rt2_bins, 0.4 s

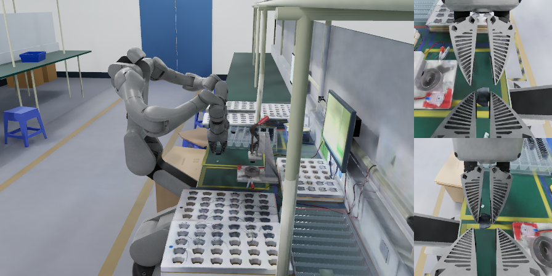R 411 -34 118, -2 53 -85, 100 3 0, 43. L 411 9 106, 0 -53 -85, -100 0 0, 27. Camera 539 -1765 818, -10 93 -34, 99 11 0

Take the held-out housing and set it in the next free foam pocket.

0 128 132 123 128 128 128 161 128 128 128 128 128 128 206
